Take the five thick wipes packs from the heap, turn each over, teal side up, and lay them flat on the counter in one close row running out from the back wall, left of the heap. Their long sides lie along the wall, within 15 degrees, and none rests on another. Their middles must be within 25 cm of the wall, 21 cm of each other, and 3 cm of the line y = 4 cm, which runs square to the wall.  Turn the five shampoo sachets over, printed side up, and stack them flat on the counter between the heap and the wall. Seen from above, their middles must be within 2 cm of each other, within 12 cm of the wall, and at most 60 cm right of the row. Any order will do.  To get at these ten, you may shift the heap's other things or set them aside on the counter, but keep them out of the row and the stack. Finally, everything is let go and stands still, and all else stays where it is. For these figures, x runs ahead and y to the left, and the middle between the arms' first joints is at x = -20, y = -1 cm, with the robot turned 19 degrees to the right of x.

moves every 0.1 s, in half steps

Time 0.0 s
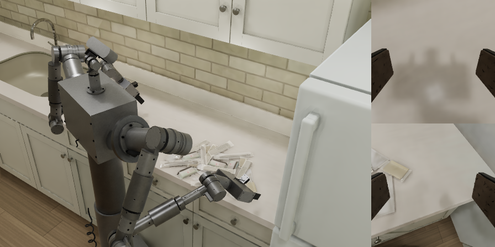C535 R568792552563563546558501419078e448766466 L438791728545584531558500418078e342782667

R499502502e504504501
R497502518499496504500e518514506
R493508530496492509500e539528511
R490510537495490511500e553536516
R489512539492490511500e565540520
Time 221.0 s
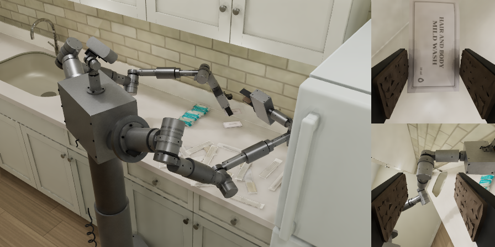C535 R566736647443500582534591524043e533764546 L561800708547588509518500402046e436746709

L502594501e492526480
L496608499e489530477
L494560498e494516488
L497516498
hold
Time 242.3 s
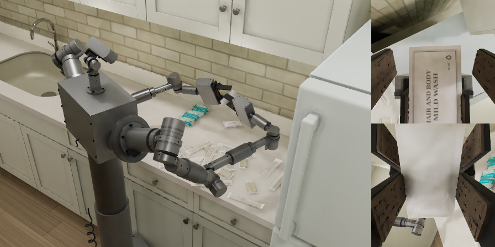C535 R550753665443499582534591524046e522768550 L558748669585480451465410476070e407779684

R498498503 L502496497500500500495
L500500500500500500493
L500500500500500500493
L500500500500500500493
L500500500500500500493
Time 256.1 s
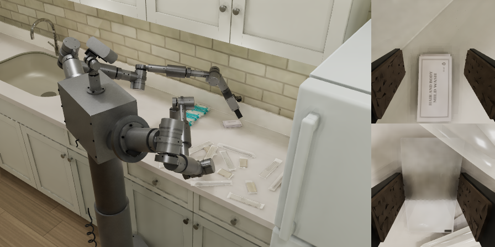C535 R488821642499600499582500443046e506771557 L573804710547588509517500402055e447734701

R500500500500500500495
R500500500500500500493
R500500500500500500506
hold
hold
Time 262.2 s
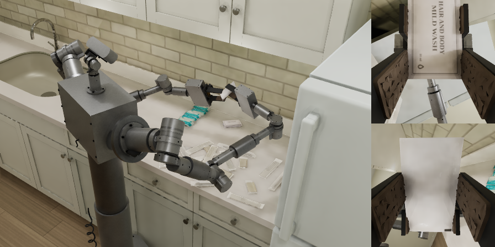C535 R552741667443500582534591524046e526765552 L546744660585480451465409476046e394783683

L500500500500500500506
hold
hold
hold
R500502500500500500514
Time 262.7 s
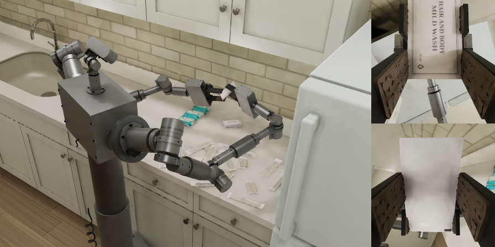C535 R552741667443500582534591524050e526765552 L546744660585480451465409476046e394783683

R500500500500500500513
R500500500500500500505
hold
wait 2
R520480472
R537458445
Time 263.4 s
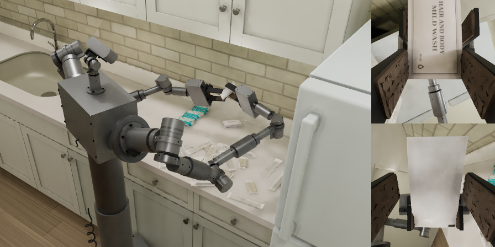C535 R553738664442500582534591524059e527765551 L546744660585480451465409476046e394783683

R547448435
R547452435
R547452435
R547452435
R528472461
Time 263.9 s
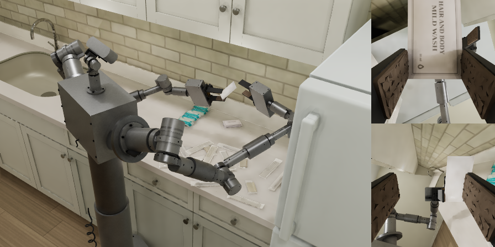C535 R566726648443500582534591524059e536762546 L546744660585480451465409476046e394783683

R508492489
hold
hold
hold
L504510488505504504500e507498507
L514538456517514510500e524490522
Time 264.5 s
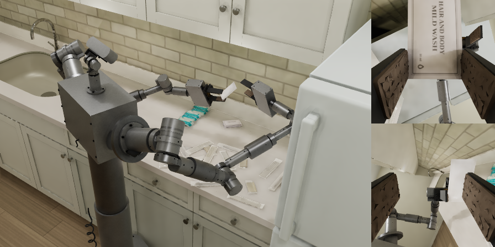C535 R566725647443499582534591525059e537762546 L546747658584483449466410474046e396782685

L525576424534524517500e545478540
L529618415552530528500e565464554
L529654437566530538500e579450565
L527674490577524544500e588434569
L527676562586512545500e591422568
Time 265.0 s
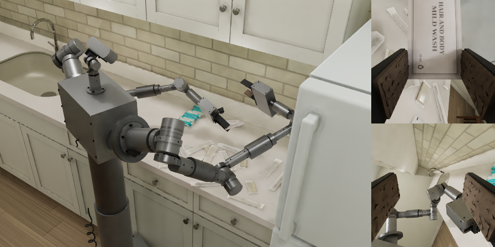C535 R566725647443499582534591525059e537762546 L553785647566543438484428433046e413770699

L526652635590500546500e587412563
L524606695591488541500e582408554
L523548724584480531500e569410545
L518504718571476522500e556420535
L511478679554478514500e541436525
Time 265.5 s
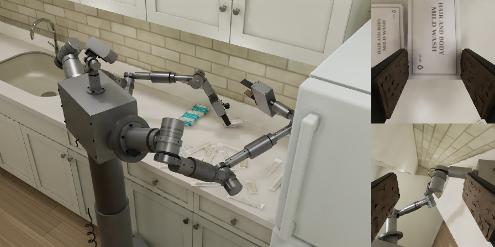C535 R566725647443499582534591525059e537762546 L557804697549587497512490401046e430750711

L506474611533486509500e526458512
L504486542512494504500e512482504
L503496507
hold
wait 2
L500522500e496508495
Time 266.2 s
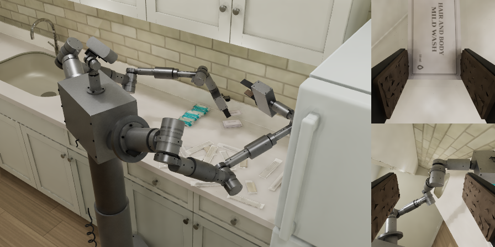C535 R566725647443499582534591525059e537762546 L558802708546588509517500402046e433745713

L500564500e493520485
L498574499e492522484
L496542499e496512492
L498510499
hold
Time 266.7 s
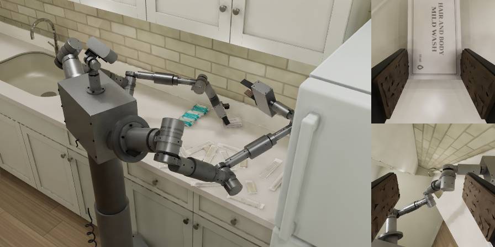C535 R566725647443499582534591525059e537762546 L557813708545589509518500402046e432748710

hold
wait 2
L500504500
L500510500
L500510500
L500506500
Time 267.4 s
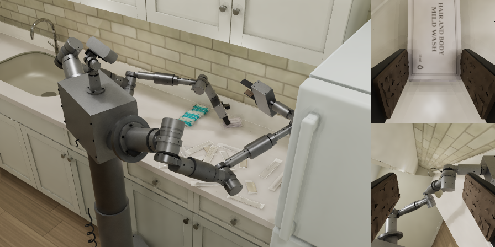C535 R566725647443499582534591525059e537762546 L558813707546588508518500402046e433748710

L500504500500500500514
L500502500500500500509
hold
hold
hold
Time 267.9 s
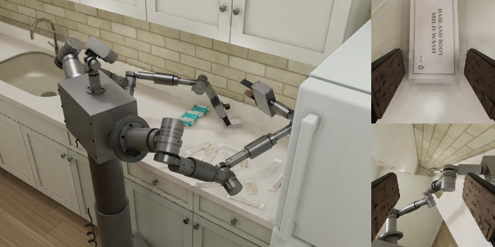C535 R566725647443499582534591525059e537762546 L558814707546588508517500402055e433748710

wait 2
L500480500
L500460500
L500444500
L502436501
L502436501
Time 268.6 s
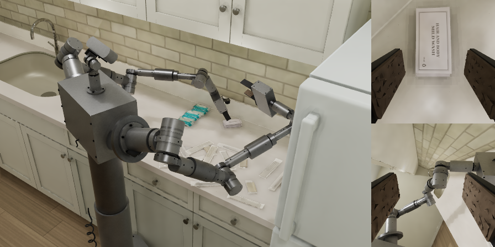C535 R566725647443499582534591525059e537762546 L558803707546589509517501401055e433745712

L502436501
L502434501
L502434501
L501462498
L501488498
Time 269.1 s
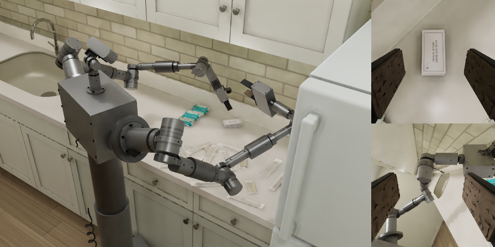C535 R566725647443499582534591525059e537762546 L559789707547588508517500401055e435740715

hold
hold
hold
hold
hold
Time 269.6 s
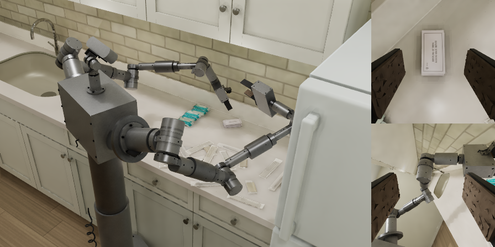C535 R566725647443499582534591525059e537762546 L559789707547588508517500401055e435740715

hold
hold
hold
hold
hold
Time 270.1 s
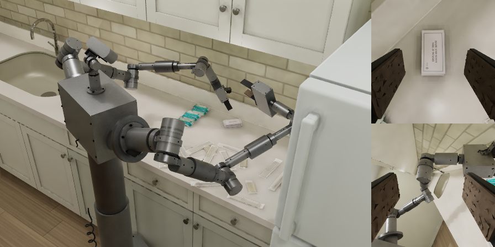C535 R566725647443499582534591525059e537762546 L559789707547588508517500401055e435740715

hold
hold
hold
hold
hold
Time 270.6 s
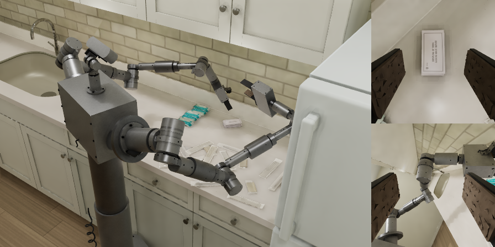C535 R566725647443499582534591525059e537762546 L559789707547588508517500401055e435740715

done
